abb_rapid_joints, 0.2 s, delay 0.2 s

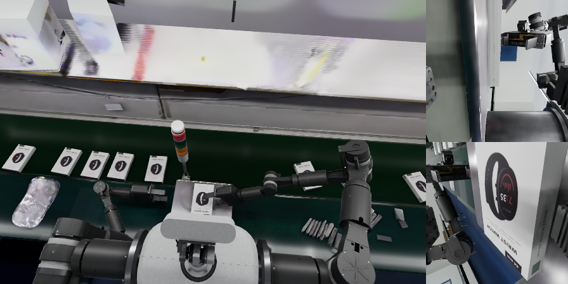R joints -9 71 -29 -101 93 5 71, 330 -20 159, 0 84 -54, -1 -54 -84, 80. L joints -92 -109 61 -106 -77 122 -9, 343 223 118, 0 -100 0, -1 0 100, 80. Camera -94 -28 1303, 55 2 -84, 7 -100 2
T_ROB_R: MoveAbsJ [-8.5,70.7,-28.6,-101.3,93.1,4.7,70.6], vmax, fine, tool0;
T_ROB_R: g_MoveTo 79.6;
T_ROB_L: MoveAbsJ [-91.6,-108.9,60.9,-106.2,-77.4,122.0,-8.9], vmax, fine, tool0;
T_ROB_L: g_MoveTo 79.9;

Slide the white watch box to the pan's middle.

T_ROB_R: MoveAbsJ [-9.5,72.1,-27.8,-99.7,93.7,5.3,69.9], vmax, fine, tool0;
T_ROB_R: g_MoveTo 79.9;
T_ROB_L: MoveAbsJ [-91.6,-108.9,60.9,-106.2,-77.4,122.0,-9.0], vmax, fine, tool0;
T_ROB_L: g_MoveTo 80.0;
